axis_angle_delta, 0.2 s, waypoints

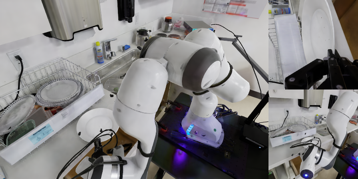R 353 402 31, 73 -58 -36, -24 27 -93, 4. Camera -15 604 686, 45 -62 -64, -81 -59 0

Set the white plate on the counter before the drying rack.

position: -0.2 0.0 -1.1; rotation: -0.78 0.61 0.12 2.4; gripper: 0.3
